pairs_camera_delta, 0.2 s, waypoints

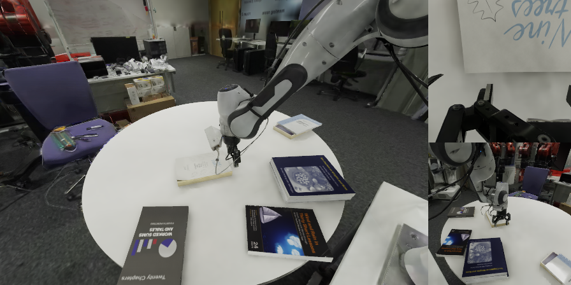R 87 82 791, 11 79 60, -23 -57 79, 87. Camera 562, -3 -80 -60

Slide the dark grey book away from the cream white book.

position x=-8 y=-28 z=-38 rotation rx=+0.0 ry=-5.1 rz=-3.2
